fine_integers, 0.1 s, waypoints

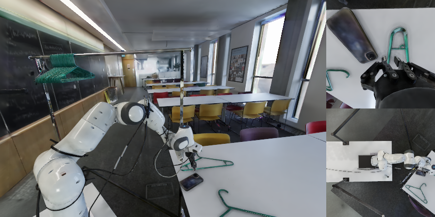R 705 -143 21, 16 -14 -98, 64 77 0, 35. Camera -22 -540 721, 70 66 -29, 68 -73 -3
70500,-14266,2097,10045,27668,-1113,3540

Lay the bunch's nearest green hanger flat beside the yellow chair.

70248,-14116,3084,10010,27696,-1125,3479
